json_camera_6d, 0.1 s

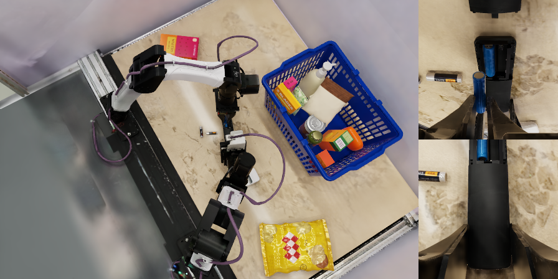R 80 22 1196, -10 -73 68, 99 -12 2, 38. L 56 -76 1181, -5 35 93, 100 -5 7, 9. Camera 1184, -1 -24 -97
{"right": {"position": [0.080, 0.022, 1.196], "rotation": [-0.066, -0.677, -0.733, 0.993, -0.119, 0.021], "gripper": 0.038}, "left": {"position": [0.056, -0.076, 1.181], "rotation": [-0.072, -0.935, 0.349, 0.996, -0.052, 0.068], "gripper": 0.009}}

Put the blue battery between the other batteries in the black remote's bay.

{"right": {"position": [0.080, 0.022, 1.196], "rotation": [-0.064, -0.677, -0.733, 0.993, -0.118, 0.022], "gripper": 0.000}, "left": {"position": [0.073, -0.073, 1.180], "rotation": [-0.121, -0.932, 0.342, 0.993, -0.115, 0.037], "gripper": 0.000}}
